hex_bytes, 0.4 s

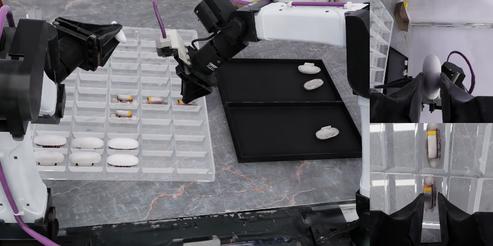R 105 668 631, -58 81 -8, -12 1 99, 20. L -60 533 650, 42 2 91, -1 -100 2, 22. Camera 713, 12 77 63, 99 -16 0

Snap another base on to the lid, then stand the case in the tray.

85E8077937C58327CCC78800800800800800800FFF
